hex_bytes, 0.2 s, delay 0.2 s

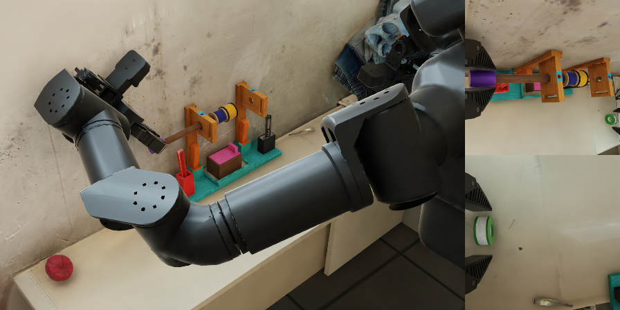R 344 863 1208, -21 98 3, -53 -13 84, 60. L -155 715 967, 38 78 50, 65 16 -74, 23. Camera 904, 0 61 79, 100 0 0

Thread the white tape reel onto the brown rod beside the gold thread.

8008008318008008006FE800800800800800800FAE
